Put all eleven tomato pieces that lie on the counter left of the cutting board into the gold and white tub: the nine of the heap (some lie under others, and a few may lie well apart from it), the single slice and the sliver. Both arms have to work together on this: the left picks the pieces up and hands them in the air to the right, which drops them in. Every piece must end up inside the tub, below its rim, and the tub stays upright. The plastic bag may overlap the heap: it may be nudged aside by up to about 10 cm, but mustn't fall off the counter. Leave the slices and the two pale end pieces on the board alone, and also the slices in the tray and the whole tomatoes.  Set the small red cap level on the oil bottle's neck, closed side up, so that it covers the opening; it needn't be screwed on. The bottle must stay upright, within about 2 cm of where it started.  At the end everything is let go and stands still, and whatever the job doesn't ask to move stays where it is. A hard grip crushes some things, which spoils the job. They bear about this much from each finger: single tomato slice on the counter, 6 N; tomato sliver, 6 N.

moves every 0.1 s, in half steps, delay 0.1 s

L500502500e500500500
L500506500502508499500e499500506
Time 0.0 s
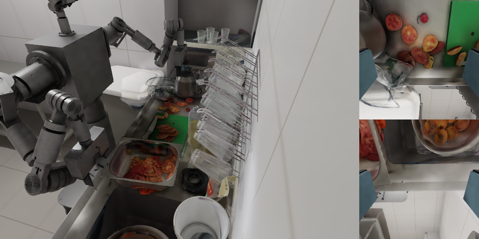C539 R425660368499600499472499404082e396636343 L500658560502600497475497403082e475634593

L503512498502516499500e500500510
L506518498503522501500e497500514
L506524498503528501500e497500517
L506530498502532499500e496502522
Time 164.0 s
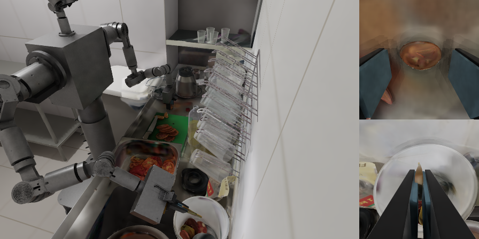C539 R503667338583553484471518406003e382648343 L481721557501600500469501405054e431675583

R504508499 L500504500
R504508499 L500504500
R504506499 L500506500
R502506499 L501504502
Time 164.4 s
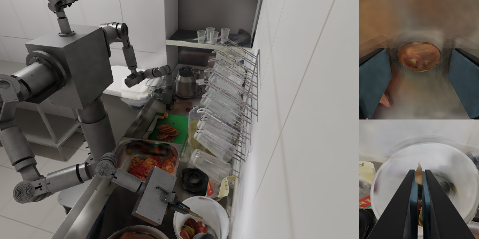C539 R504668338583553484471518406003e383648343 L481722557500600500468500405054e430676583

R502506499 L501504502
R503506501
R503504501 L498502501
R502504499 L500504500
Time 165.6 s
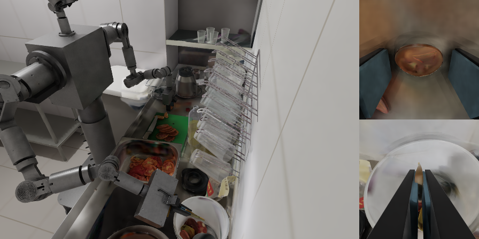C539 R506671338584552484471517406003e383649344 L481724557500600500468500405054e429676581

hold
hold
hold
hold
R500500500500500500540 L499500503500500500474
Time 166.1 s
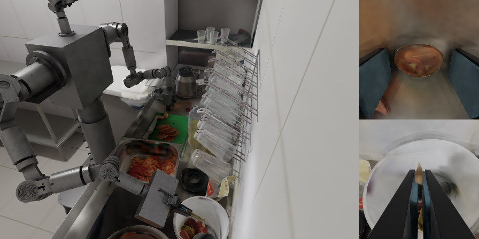C539 R506671338584552484471517406003e384649345 L481724556500600500468500405054e429676581

R500500500500500500540 L499500503500500500474
R491484501500500500530 L500488500500500500488
R481468503500500500511 L500474500500500500490
R467442505 L502456499500500500490
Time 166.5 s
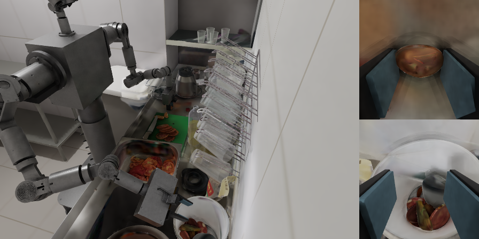C539 R504670338584553484471517406045e383649344 L481723557500600500468500405039e429676581

R457422507 L502442499500500500490
R476452504 L502464499
R497488499 L503492498
hold
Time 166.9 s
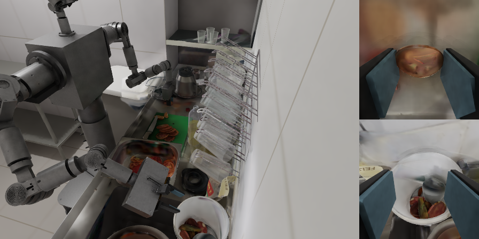C539 R498658339584552484471517406045e381646340 L482714557501600501469501405039e433675579

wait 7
R506512530507496500500e504504507
R521538616527486504500e523516528
R527564723547476509500e548530557
R516570810561470515500e562538584
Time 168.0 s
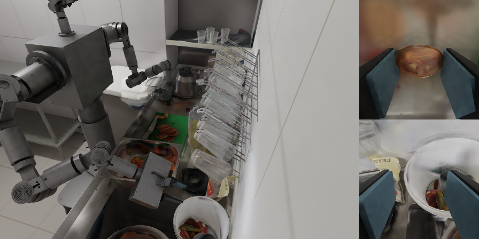C539 R501664357583555498477530407045e384648345 L481714557500600501469501405039e433675579

R486558865571464522500e566538605
R481526715541478514500e536522565
R459510714538478518500e533518570
R415502813560468532500e544520605
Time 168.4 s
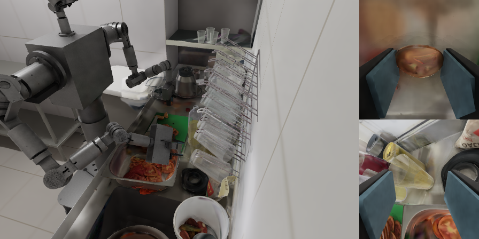C539 R500674412574558534489561421045e394654360 L481714557500600501469501405039e433675579

R439494696534478518500e526512567
R438484658526482516500e520506561
R412476692534478525500e522506575
R430476636523482516500e515504555
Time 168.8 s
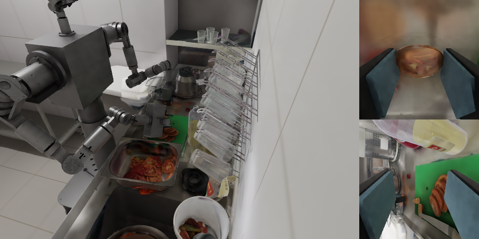C539 R483673466552553567487582445045e401657377 L481714557500600501469501405039e433675579

R474490547508494504500e505502521
R496500508
hold
hold
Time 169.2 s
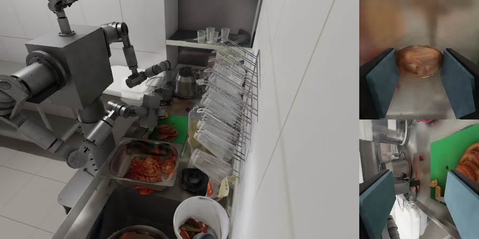C539 R477670478546551573486585450045e402658383 L481714557500600501469501405039e433674579

hold
L506496491499506498490e506498501
L525488462491524494490e520492501
L542474423482544488490e539484498
L553458392477562484490e555474496
L550444370476576482490e572462495
